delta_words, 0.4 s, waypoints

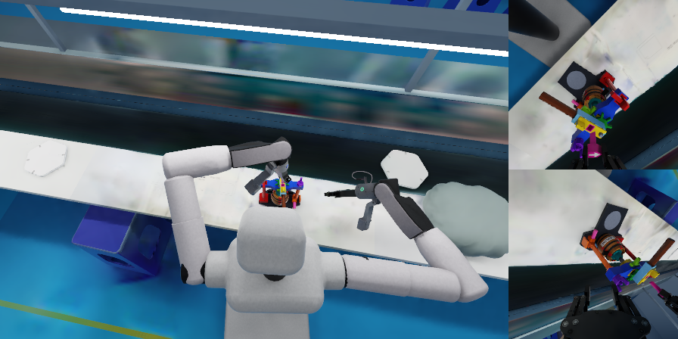R 296 1053 446, -56 77 30, -82 -49 -29, 34. L 95 1004 496, 14 98 13, -62 -2 79, 22. Camera 1297, -2 88 47, 100 2 0

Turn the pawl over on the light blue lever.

R right 0 close 1 L right 2 near 1 cw 30 close 22
